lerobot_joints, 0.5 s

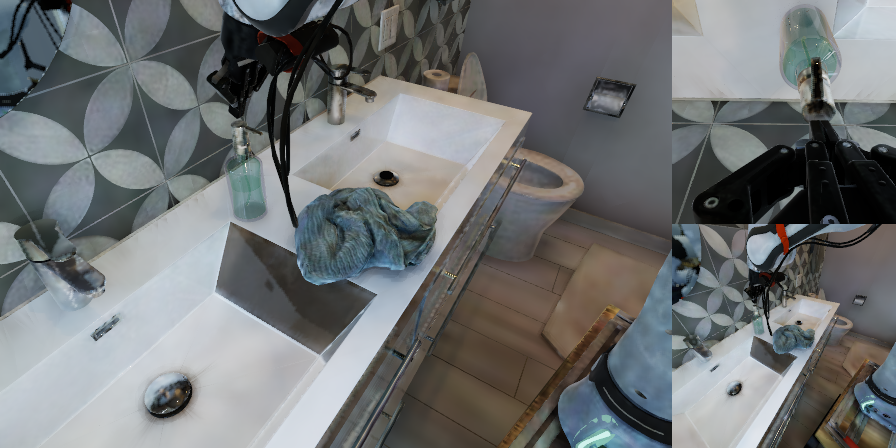R joints 21 7 -4 -106 -1 135 1, 654 209 220, 33 11 -94, -30 95 0, 0. Camera 61 493 518, 58 -49 -65, -64 -77 1
{"j1.pos": 21.1, "j2.pos": 7.2, "j3.pos": -3.6, "j4.pos": -106.0, "j5.pos": -0.7, "j6.pos": 135.1, "j7.pos": 1.2, "grip.pos": 0}

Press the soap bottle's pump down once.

{"j1.pos": 21.0, "j2.pos": 8.5, "j3.pos": -3.7, "j4.pos": -111.7, "j5.pos": -0.6, "j6.pos": 143.5, "j7.pos": 1.2, "grip.pos": 0}
